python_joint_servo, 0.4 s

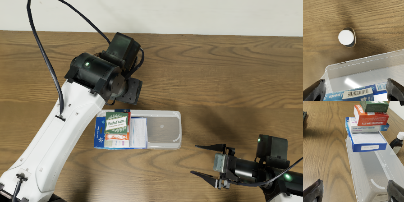R joints -10 63 37 -53 -72 -89, 198 -124 189, 23 92 -31, 97 -19 16, 66. L joints -25 109 111 -75 -5 -10, 390 94 212, 30 -2 -95, -21 -98 -4, 60. Camera 160 4 765, 34 1 -94, 3 -100 0
right.servo_j([-0.176, 1.095, 0.647, -0.929, -1.253, -1.562])
right.gripper.move(0.066)
left.servo_j([-0.435, 1.903, 1.934, -1.302, -0.092, -0.182])
left.gripper.move(0.060)

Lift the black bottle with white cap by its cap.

right.gripper.move(0.065)
left.servo_j([-0.364, 2.007, 1.973, -1.246, -0.014, -0.052])
